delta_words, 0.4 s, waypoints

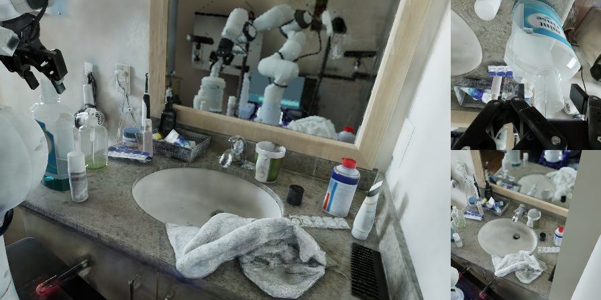R -394 150 643, 8 88 47, -98 0 18, 62. Camera 400, 4 37 93, 99 -11 0

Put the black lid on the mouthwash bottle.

R right 26 up 49 near 30 tipaway 0 close 1
